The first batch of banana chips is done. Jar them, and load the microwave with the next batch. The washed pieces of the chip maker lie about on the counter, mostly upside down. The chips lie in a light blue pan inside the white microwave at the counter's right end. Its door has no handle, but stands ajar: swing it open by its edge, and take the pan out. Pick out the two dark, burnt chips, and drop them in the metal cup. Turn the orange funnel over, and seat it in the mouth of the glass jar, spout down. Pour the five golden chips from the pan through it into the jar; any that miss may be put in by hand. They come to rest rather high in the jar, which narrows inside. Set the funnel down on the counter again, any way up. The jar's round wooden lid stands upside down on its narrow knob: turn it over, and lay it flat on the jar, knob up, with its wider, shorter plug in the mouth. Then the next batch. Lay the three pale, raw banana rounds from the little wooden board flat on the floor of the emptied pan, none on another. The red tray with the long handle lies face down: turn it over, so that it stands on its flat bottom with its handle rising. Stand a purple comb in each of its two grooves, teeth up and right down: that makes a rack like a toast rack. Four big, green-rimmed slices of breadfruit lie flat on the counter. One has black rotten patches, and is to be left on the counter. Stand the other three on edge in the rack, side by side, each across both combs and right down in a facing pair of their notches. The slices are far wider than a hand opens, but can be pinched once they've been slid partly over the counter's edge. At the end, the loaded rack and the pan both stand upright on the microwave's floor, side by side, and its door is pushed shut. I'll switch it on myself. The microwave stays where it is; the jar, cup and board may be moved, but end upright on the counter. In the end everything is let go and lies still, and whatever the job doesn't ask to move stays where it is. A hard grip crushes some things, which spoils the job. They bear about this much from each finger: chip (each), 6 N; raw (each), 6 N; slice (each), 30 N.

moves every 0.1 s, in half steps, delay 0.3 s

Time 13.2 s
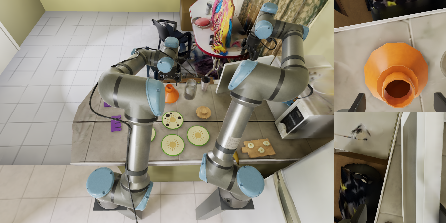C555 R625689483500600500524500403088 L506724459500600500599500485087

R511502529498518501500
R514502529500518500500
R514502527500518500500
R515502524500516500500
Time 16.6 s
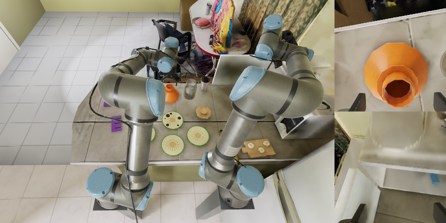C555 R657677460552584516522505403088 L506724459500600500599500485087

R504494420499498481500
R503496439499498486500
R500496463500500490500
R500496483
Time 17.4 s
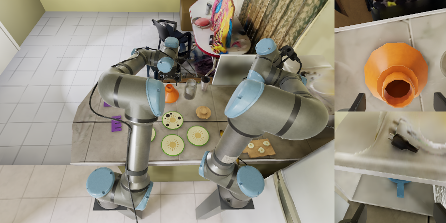C555 R659677435568571517525500403088 L506724459500600500599500485087

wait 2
R504504502
R515524511500500497500
R532552521501502494500
R546584526500504490500
R555602525501504487500
R557618518502506486500
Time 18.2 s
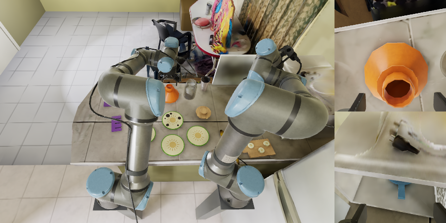C555 R661679436569570518525500403088 L506724459500600500599500485087

R556628509504506485500
R550630498504506485500
R542626487501506484500
R534614478501506487500
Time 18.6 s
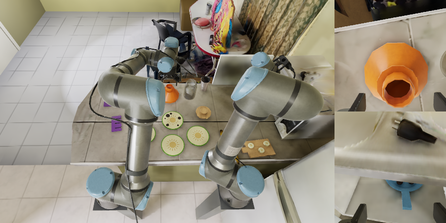C555 R671697441576563517522500402088 L506724459500600500599500485087

R526598474500506490500
R518576477500504493500
R510550483499504496500
R503524490
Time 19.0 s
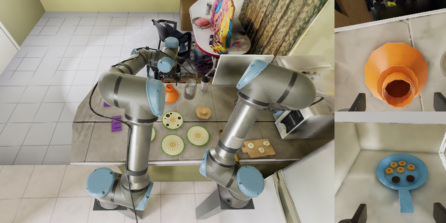C555 R678718439582555515518500402088 L506724459500600500599500485087

R502508496
R502504499
R502504499
R502504499
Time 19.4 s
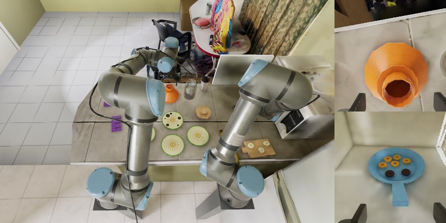C555 R680726436584553514516500401088 L506724459500600500599500485087

R502504499
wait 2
R506506501500500500460
R513510501500500500460
R516510501500500500460
R516508501500500500475
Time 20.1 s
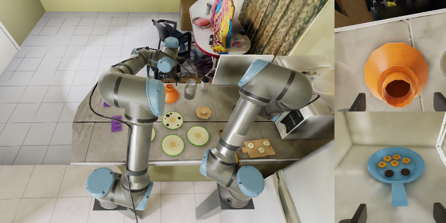C555 R680726436584553513516500401088 L506724459500600500599500485087

R512508503500500500490
R511508502
R511506502
R510506500
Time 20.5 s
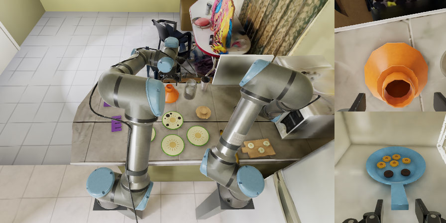C555 R682728436584553513516500401047 L506724459500600500599500485087

R508504501
R507504500
R508504501
R507504503
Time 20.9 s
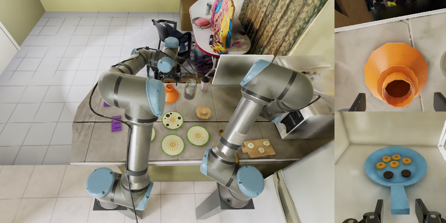C555 R684729436584553513516500401046 L506724459500600500599500485087

R506504501
R506502501
R506504501
R504502502
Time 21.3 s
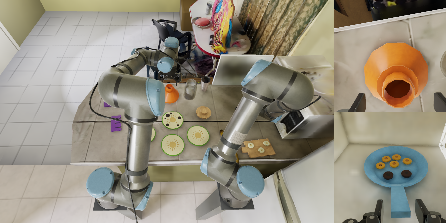C555 R686730437584553513516500401046 L506724459500600500599500485087

R503502500
R504502499
R506502501
R506504501
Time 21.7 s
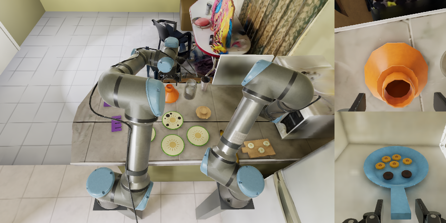C555 R686731437584553513516500401046 L506724459500600500599500485087

R504502502
R504504499
R506502501
R503502500
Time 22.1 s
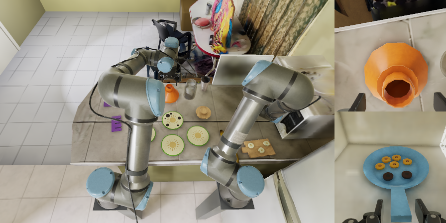C555 R687731437584553513516500401046 L506724459500600500599500485087

hold
hold
hold
hold
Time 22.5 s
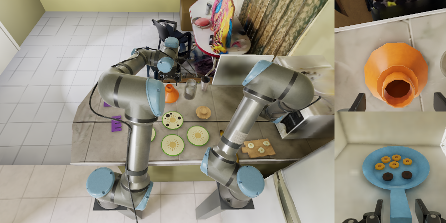C555 R688732437584553513516500401046 L506724459500600500599500485087

R500500500500500500460
R500500500500500500460
R500500500500500500460
R500500500500500500470
R500500500500500500475
R500500500500500500475
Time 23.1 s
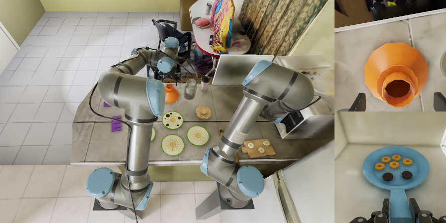C555 R688732437584553513516500401028 L506724459500600500599500485087

R494490499500500500475
R487478499
R483470500
R490478500
R497490500
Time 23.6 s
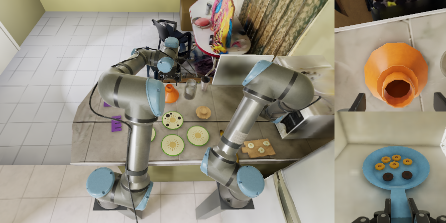C555 R687731437583553513516500401025 L506724459500600500599500485087

hold
hold
hold
hold
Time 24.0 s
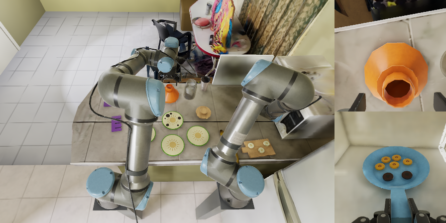C555 R686728437583553513516500401025 L506724459500600500599500485087

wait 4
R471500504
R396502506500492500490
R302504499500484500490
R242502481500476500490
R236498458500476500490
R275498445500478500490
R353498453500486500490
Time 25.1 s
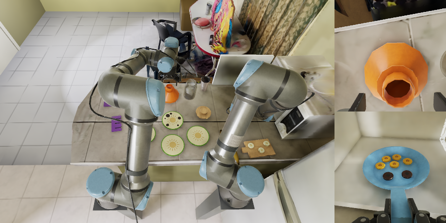C555 R663728437583553518522500402025 L506724459500600500599500485087

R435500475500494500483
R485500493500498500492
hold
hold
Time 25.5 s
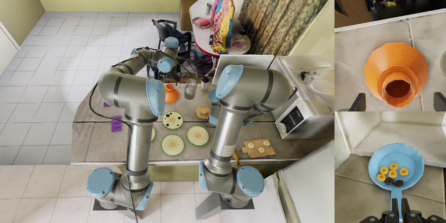C555 R627728429580553528533500406004 L506724459500600500599500485087

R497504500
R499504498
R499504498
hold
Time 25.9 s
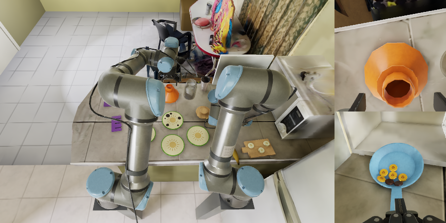C555 R626727428580553529534501406000 L506724459500600500599500485087

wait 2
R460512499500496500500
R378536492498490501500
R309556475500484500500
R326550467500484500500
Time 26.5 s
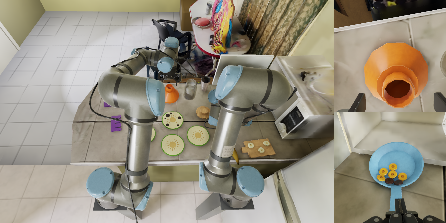C555 R626728428580553529534500406000 L506724459500600500599500485087

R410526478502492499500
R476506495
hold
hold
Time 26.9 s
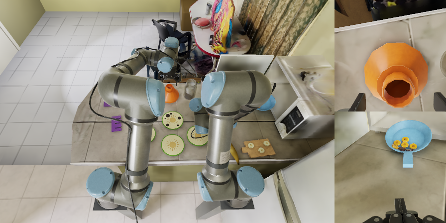C555 R598736424577553536542500409000 L506724459500600500599500485087

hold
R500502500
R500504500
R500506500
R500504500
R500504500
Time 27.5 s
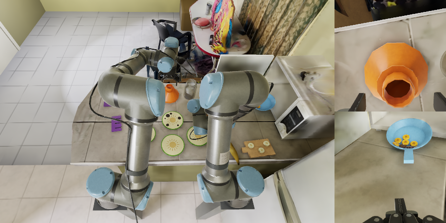C555 R597737424577553536542500409000 L506724459500600500599500485087

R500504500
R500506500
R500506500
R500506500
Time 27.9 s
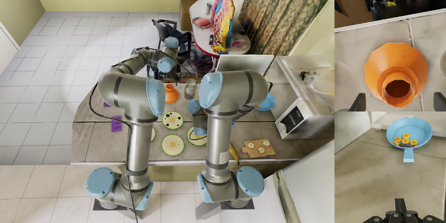C555 R597738424577553536542500409000 L506724459500600500599500485087

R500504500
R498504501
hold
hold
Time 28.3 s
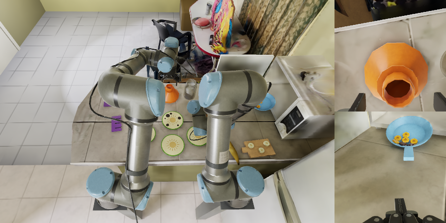C555 R597739424577553536542500409000 L506724459500600500599500485087

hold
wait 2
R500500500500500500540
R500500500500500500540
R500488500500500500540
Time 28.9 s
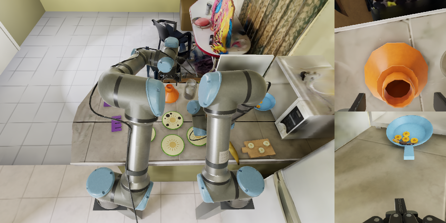C555 R596739424577553536542500409000 L506724459500600500599500485087

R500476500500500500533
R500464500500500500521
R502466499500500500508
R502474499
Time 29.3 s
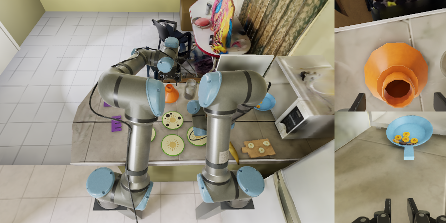C555 R596738424577553536542500409031 L506724459500600500599500485087

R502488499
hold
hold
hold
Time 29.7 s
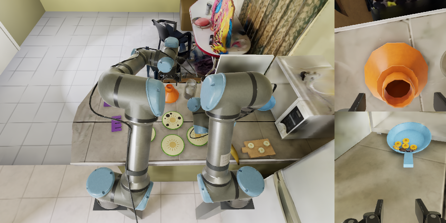C555 R596733424577553536542501409046 L506724459500600500599500485087

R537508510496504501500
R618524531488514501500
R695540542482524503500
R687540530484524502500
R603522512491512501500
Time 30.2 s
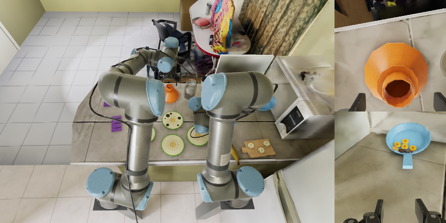C555 R601733425577554534540499409046 L506724459500600500599500485087

R527508503
hold
hold
hold
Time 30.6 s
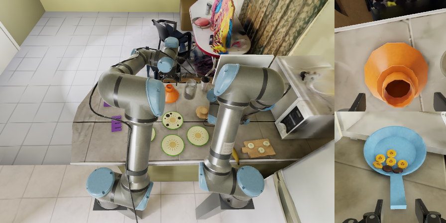C555 R627739430580557520530492405046 L506724459500600500599500485087

R506504501
R511508502
R515512504
R515512504
R514512505
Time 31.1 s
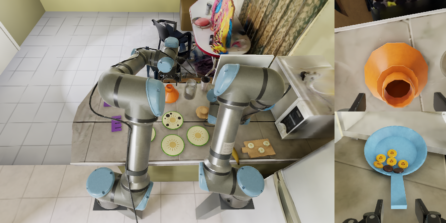C555 R628739430580557520530492405046 L506724459500600500599500485087

R512510503
R510510503
R511508502
R510508503
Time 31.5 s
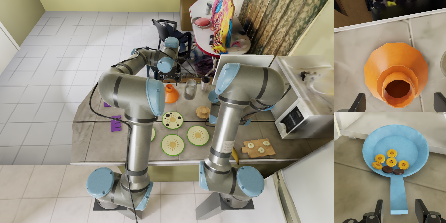C555 R630741431580557520530492405046 L506724459500600500599500485087

R510506503
R507506503
R506506501
R506506501
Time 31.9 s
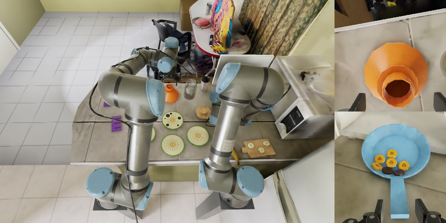C555 R632742431580557520530492405046 L506724459500600500599500485087

R506506501
R506504501
R504504502
R506504501
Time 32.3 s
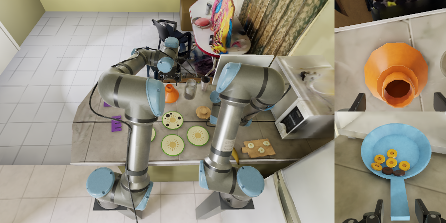C555 R633743431580557520530492405046 L506724459500600500599500485087

R506506501
R506506501
R504506502
R505504504
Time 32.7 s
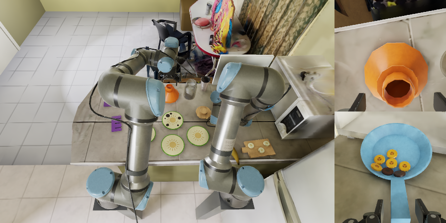C555 R634743431580557520530492405046 L506724459500600500599500485087

R506504501
R506504501
R503504500
R503504500
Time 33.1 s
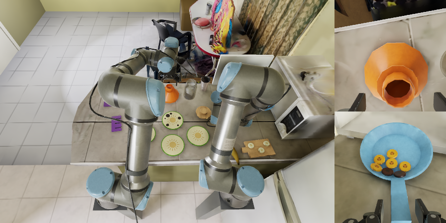C555 R635744432580557520530492405046 L506724459500600500599500485087

hold
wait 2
R500502500500500500460
R500502500500500500460
R500500500500500500460
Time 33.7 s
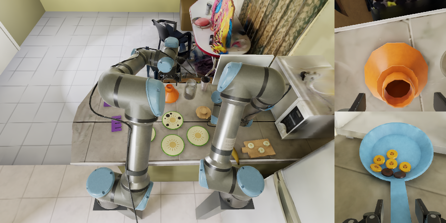C555 R635744432580557520530492405046 L506724459500600500599500485087

R500500500500500500470
R500500500500500500475
R500500500500500500475
R499488498499498506475
